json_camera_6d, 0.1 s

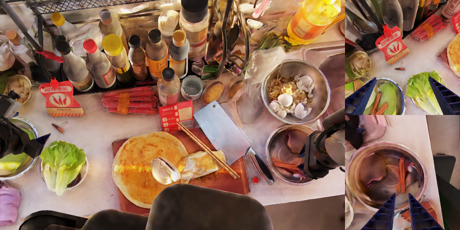R 361 131 994, -1 30 95, -18 94 -30, 27. L -365 25 914, 31 -28 91, 84 52 -13, 103. Camera 1096, 0 -22 -98
{"right": {"position": [0.361, 0.131, 0.994], "rotation": [0.984, 0.173, -0.038, -0.176, 0.939, -0.296], "gripper": 0.027}, "left": {"position": [-0.365, 0.025, 0.914], "rotation": [0.441, -0.805, -0.396, 0.843, 0.524, -0.126], "gripper": 0.103}}

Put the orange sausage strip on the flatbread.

{"right": {"position": [0.363, 0.137, 1.009], "rotation": [0.985, 0.166, -0.037, -0.170, 0.940, -0.296], "gripper": 0.026}, "left": {"position": [-0.365, 0.025, 0.914], "rotation": [0.441, -0.805, -0.396, 0.843, 0.524, -0.126], "gripper": 0.103}}
